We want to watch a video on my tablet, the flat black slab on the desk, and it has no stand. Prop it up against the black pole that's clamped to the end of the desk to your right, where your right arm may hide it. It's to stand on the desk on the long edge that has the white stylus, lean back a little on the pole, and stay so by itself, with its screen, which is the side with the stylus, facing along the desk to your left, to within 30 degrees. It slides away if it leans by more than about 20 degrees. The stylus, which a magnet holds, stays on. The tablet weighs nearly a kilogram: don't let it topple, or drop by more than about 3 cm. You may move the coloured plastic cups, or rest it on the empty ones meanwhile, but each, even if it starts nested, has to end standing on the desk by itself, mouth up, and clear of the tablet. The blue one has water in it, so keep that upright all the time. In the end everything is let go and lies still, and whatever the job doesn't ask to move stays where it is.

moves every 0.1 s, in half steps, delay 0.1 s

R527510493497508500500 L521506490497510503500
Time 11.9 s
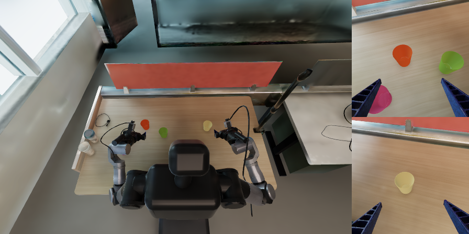C557 R580768397475556579596501529104e611743281 L425771395521558578596500474104e414758284

R556520485494516500500 L542514482496518507500
R572528481494522500500 L553518477494522509500
R549520487494516500500 L537514483494516506500
R546518484494514500500 L534512483494516506500
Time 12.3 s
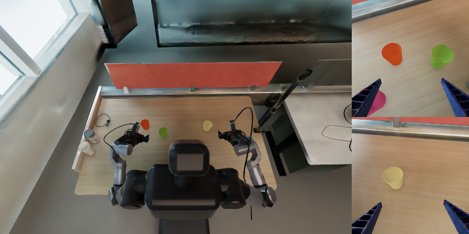C557 R589772394483559579598501519104e611743278 L432774392527562574593503463104e413758284

R561520481494518500500 L542516477494520509500
R570528476494522500500 L551516474494522509500
R548518482497514500500 L535512481494514506500
R546518481494514500500 L532512481494516506500
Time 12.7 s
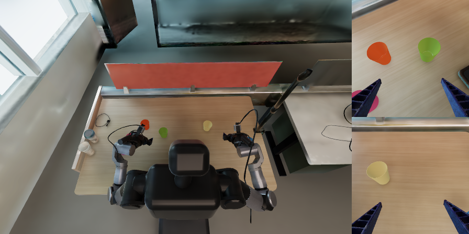C557 R600776391493561579600502508104e610743274 L440777388533566568587506451104e412757284

R559522477494518500500 L539514477496520507500
R567526471494522500500 L545516471494522509500
R546518478496514501500 L532512478494516506500
R545518480494514500500 L531510480494516506500
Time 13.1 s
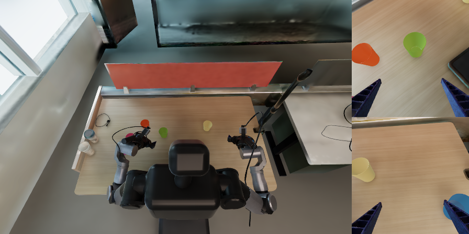C557 R611780386502564577600502496104e609743270 L448780383538570560580508440104e411757285

R558522472494518500500 L534514474496520507500
R566526467494520500500 L541516470494524509500
R546518475496514499500 L528512477494516506500
R544516475496514499500 L529510476494518506500
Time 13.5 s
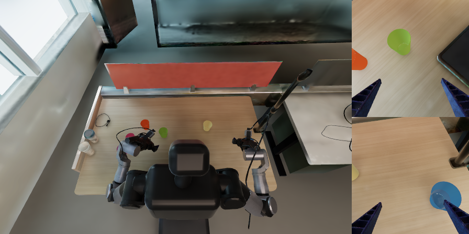C557 R621784381510567574599501485104e608743267 L454782378542574552571509430104e410756286

R553520468494518500500 L535516467494522509500
R559524465493520502500 L536516466494524509500
R549520470496516501500 L539520460493528510500
R542518474497514500500 L543524450492532511500
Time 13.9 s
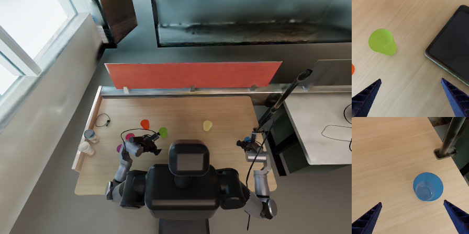C557 R631788376518569570597501474104e608743265 L461786372545579542559510420104e409755288

R525510483497508500500 L531516466494522509500
R518508487497506500500 L525516466494522509500
R522508486497508500500 L531522454492530511500
R517508488497506500500 L536526443490536513500e481480529
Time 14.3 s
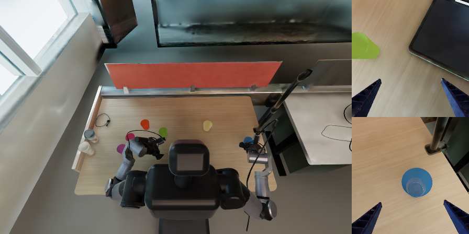C557 R636790372523570567595500468104e607743264 L467790363546584530542509410104e408754291

R507502496 L530524446490536513500e478476534
L517516469494522509500
L512514473493518507500
L509516467494522509500
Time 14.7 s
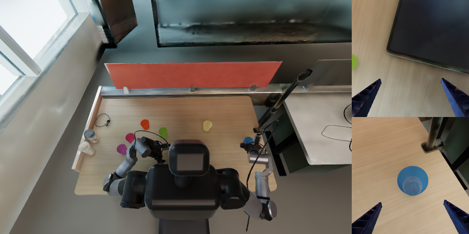C557 R637791372524571566594500467104e607743264 L472794354544588516523506403104e406751296

L512516467494522509500e485480524
L508510480496512504500e482476521
L505508486496510504500
L503510483496512504500
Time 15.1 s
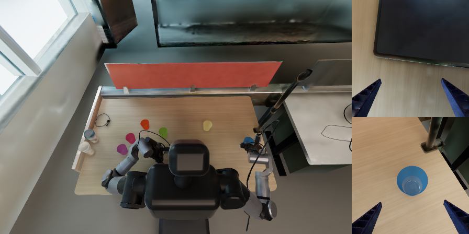C557 R638791371524571566594500467104e607743264 L474796349541591507511503401104e404748300

L503508483497512506500
L503508486499508504500e489484514
L504506490497508503500e486480517
L503506489497508503500
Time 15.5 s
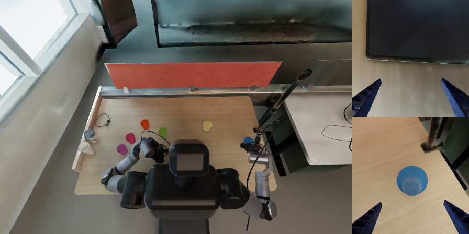C557 R638791371524571566594500467104e607743264 L475798346539592503504502400104e403747302

L503506489497508503500
L501506487497508503500
L503502494
L501502499e493490507
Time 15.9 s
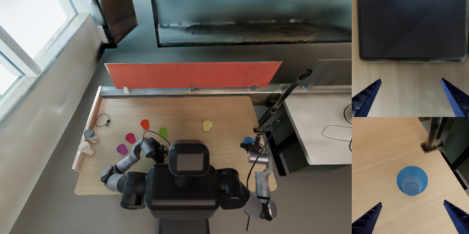C557 R638791371524571566594500466104e607743264 L475799344537593499499500400104e403745304

Le493490504
hold
hold
hold
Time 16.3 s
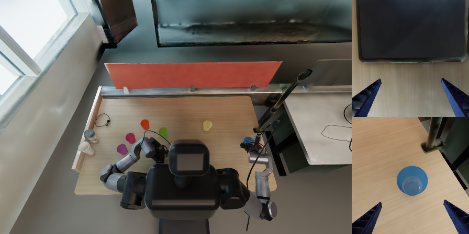C557 R638791371524571566594500466104e607743264 L476799344537593499498500400104e402745305

R507522518 L500530500
R515544537 L500560500
R513554541 L500570494
R507538527 L501548496
R506532523 L503540497
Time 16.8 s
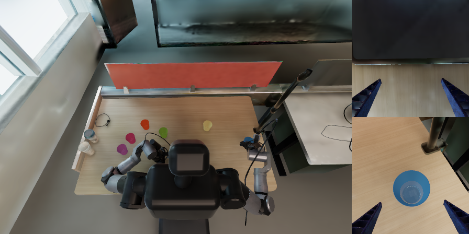C557 R641798378524571566594500466104e607745270 L476809344537593499498500400104e404747302

R506530525 L506538500
R505528524 L504536496
R504522518 L504530499
R503518514 L503524497
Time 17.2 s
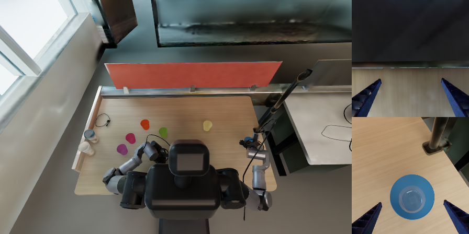C557 R642803382524571566594500466104e607747275 L477816344537593499498500400104e405749301

R500516511 L503520497
R499514510 L501516499
R500512508 L501514499
R500512508 L501514499
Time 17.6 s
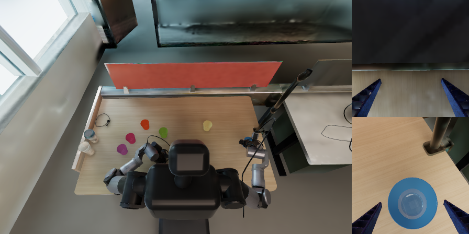C557 R643805385524571566594500466104e606747278 L477820344537593499498500400104e406750300

R500512508 L503514497
R500510508 L501512499
R499506504 L501508499
R496504501 L501504499
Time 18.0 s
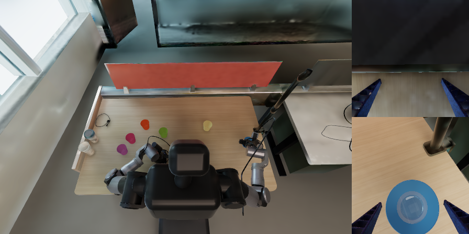C557 R644807386524571566594500466104e606748280 L477822344537593499498500400104e407751300

R497504500
R497502500
hold
R497502500
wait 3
R499500499500500500460 L517500500
R500500500500500500460 L534500497501502499500
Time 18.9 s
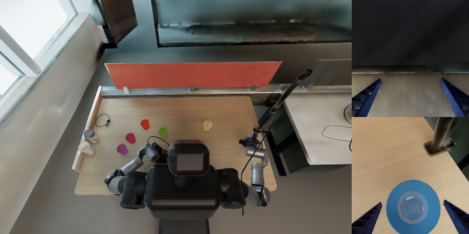C557 R643807386524571566594500466097e606748280 L478822344537593499498500400104e408752300

R500502500500500500472 L555498495
R500502500500500500486 L569498495500500497500
R500484500500500500486 L581496495500500494500
R500468500500500500486 L576498493500500494500
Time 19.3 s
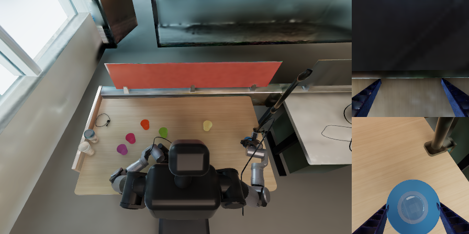C557 R643807386524571566594500467077e606748280 L489823343538592499498500400104e414755302

R503468503 L549496495
R486472520 L549496495
R469474534501498501490 L562498496500500497500
R471476536 L556496494
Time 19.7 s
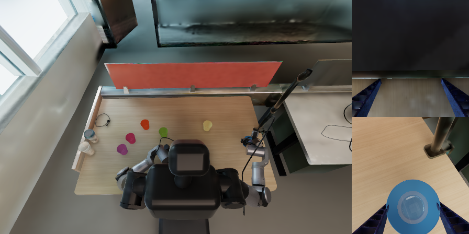C557 R641802388524571566594500466077e607747281 L500823342540592499498500400104e422758304

R469488537 L547498495
R461494546501498499490 L552500498500500497500
R457494547 L557496496
R460496544500496500490 L545498497
